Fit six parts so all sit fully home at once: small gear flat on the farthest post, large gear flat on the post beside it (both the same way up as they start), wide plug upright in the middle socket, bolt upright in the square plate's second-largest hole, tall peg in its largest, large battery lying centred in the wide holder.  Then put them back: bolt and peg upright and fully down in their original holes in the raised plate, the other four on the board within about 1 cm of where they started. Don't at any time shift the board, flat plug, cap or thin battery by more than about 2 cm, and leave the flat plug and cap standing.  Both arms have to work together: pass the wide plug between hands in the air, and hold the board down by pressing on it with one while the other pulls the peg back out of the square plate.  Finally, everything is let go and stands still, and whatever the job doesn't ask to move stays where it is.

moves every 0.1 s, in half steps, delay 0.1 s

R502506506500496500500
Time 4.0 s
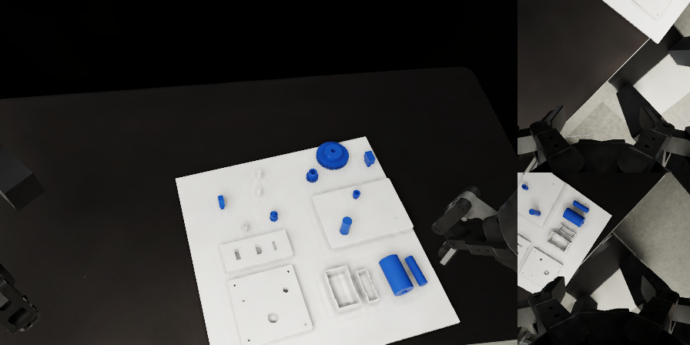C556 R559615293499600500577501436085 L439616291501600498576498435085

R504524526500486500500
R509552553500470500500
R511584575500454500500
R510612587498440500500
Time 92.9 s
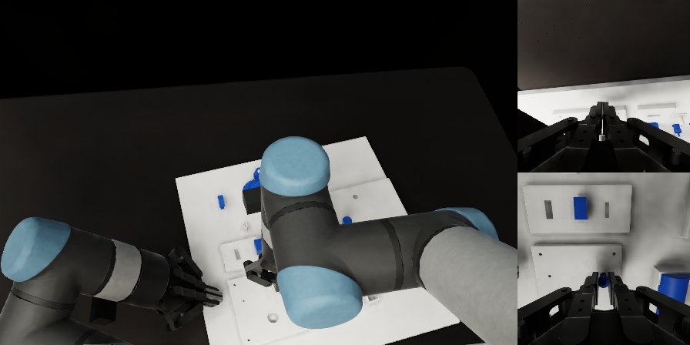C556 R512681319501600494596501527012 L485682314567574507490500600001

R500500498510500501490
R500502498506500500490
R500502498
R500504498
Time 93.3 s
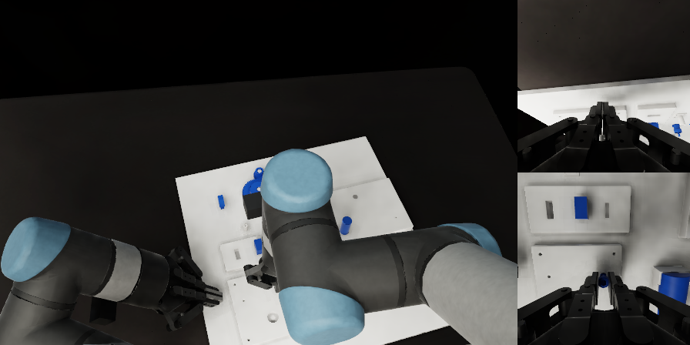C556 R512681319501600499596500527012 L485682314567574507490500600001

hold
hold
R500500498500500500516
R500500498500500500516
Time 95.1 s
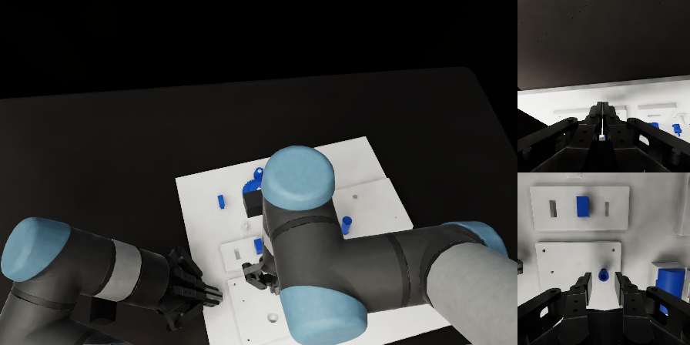C556 R513678318501600499596500527027 L485682314567574507490500600001

R500494504
R500498504
R500498504
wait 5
R528490536
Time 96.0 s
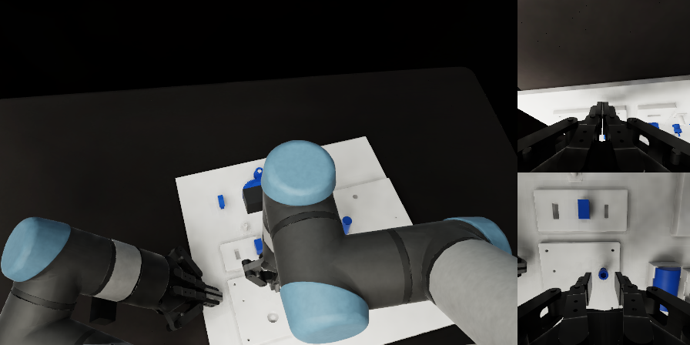C556 R512676319501600499596500527027 L485682314567574507490500600001

R593472612
R663454675
R666458659
R599478581
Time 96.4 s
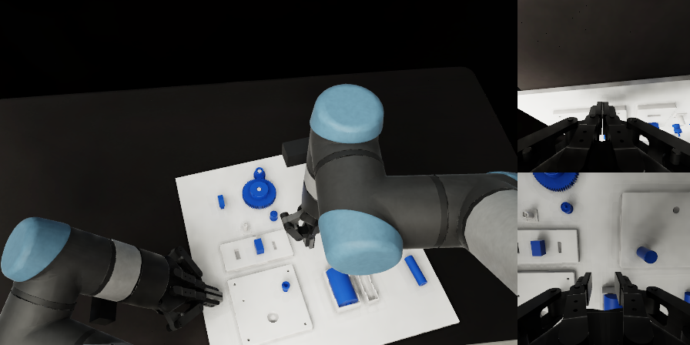C556 R530671339501600500596500527027 L485682314567574507490500600001

R529496520
hold
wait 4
R500510498
R500516498
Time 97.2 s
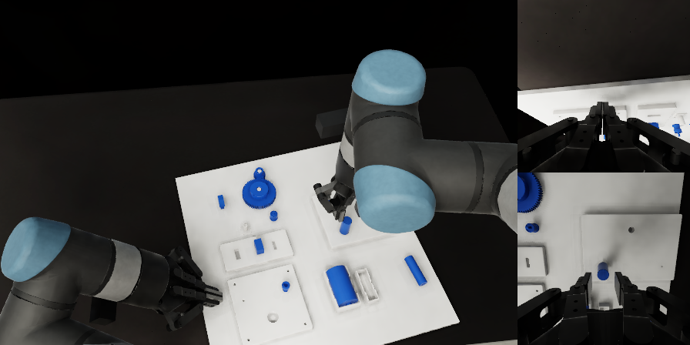C556 R538669345501600499596500527027 L485682314567574507490500600001

R500520498
R500518500
R500516498
R500514498
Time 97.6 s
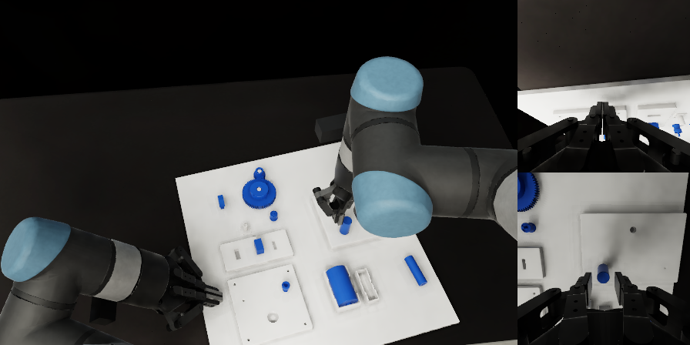C556 R538672345501600499596500527027 L485682314567574507490500600001

R500514498
R500512500
R500512498
R500510498
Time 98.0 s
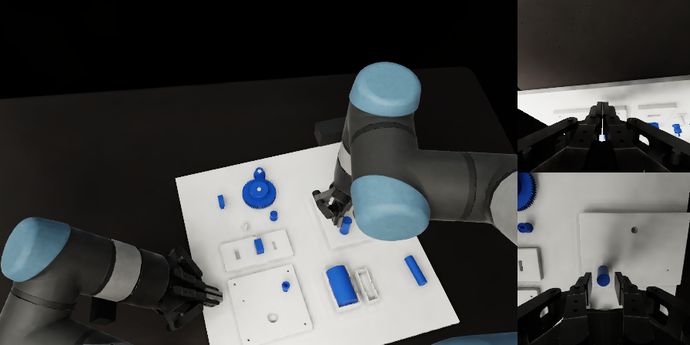C556 R538673345501600499596500527027 L485682314567574507490500600001

R500512498
R500510500
R500510498
R500506498
